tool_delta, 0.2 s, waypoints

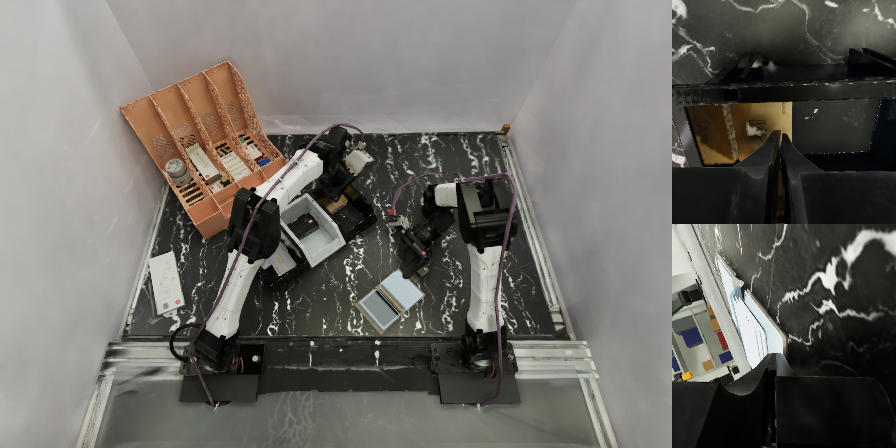R 171 949 409, -70 51 -50, 40 86 32, 0. L -12 904 634, 31 92 23, 60 0 -80, 0. Camera 962, -2 86 51, 100 2 0

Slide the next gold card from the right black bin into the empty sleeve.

R501505501498500497500 L499496499500499499500
